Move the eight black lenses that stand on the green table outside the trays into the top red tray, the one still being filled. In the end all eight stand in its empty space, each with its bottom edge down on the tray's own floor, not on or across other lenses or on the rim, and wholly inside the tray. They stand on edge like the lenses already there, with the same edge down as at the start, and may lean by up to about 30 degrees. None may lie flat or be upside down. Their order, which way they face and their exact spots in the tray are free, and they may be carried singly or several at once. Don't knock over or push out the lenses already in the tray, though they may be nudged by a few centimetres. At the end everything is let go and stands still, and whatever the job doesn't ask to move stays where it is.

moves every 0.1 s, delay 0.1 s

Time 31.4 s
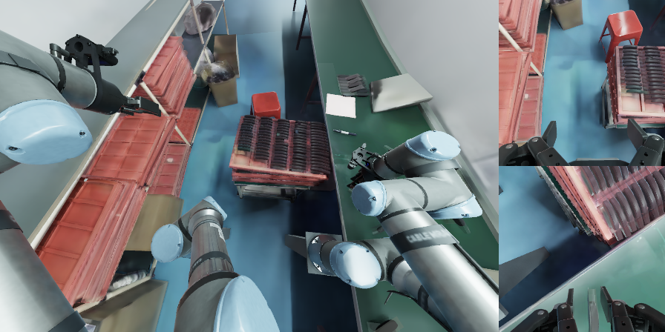C567 R609656289500600501562499578036 L415586331502588547600502492088

R563524459
R544527471
R528528481
R516521488
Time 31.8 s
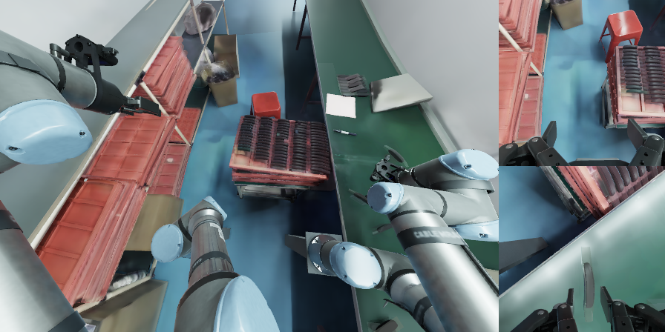C567 R624661280500600501564499577036 L415586331502588547600502492088

R508515494
R504509496
R501505498
R500503498
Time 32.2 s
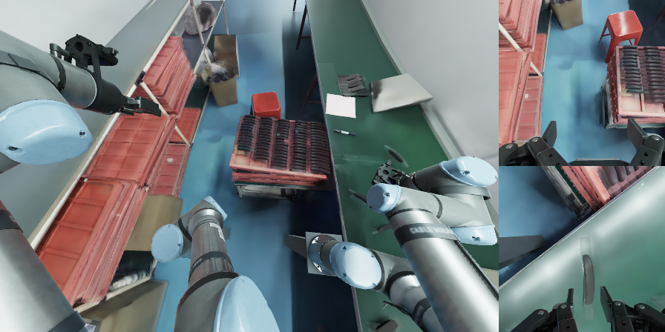C567 R626664279500600501564499577036 L415586331502588547600502492088

R500502499
hold
hold
hold
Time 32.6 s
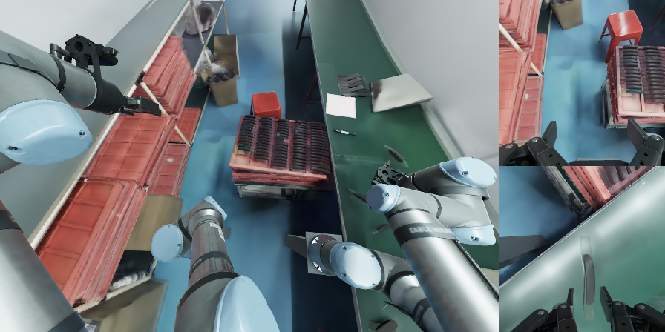C567 R626665279500600500564500577036 L415586331502588547600502492088

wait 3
R501506501
R502512502
R503525503
R503536503
R502537502
R501534501
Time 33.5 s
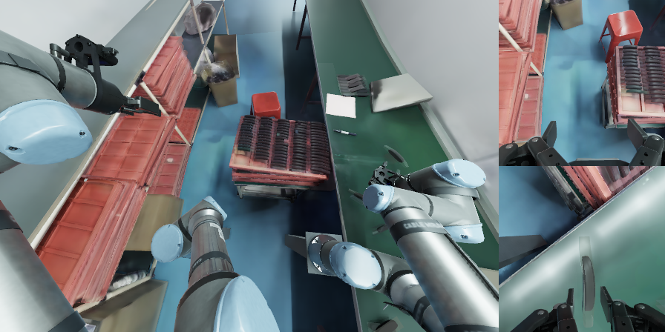C567 R626671279500600500564500577036 L415586331502588547600502492088

R501524501
R500515500
R500508500
R500504500
